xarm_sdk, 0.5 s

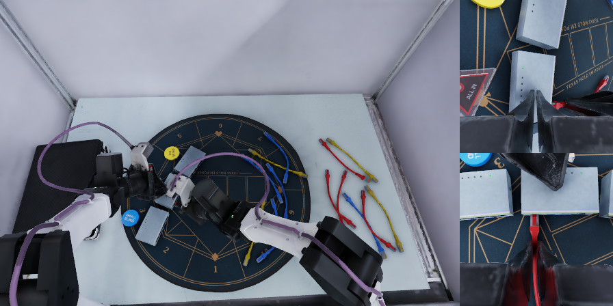R 307 159 30, 32 74 -60, 91 -40 -1, 6. L 366 225 45, 51 -56 -65, -27 -82 50, 0. Camera 63 48 837, 47 -2 -88, 0 -100 2
right.set_servo_cartesian([307.1, 159.1, 29.7, -179.4, -53.4, 65.7])
right.set_gripper_position(57)
left.set_servo_cartesian([365.8, 225.3, 45.1, 142.1, -34.9, 5.9])
left.set_gripper_position(0)

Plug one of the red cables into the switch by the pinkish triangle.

right.set_servo_cartesian([315.6, 178.6, 44.9, -180.8, -57.0, 67.2])
right.set_gripper_position(0)
left.set_servo_cartesian([346.0, 229.7, 23.2, 145.2, -29.0, 5.2])
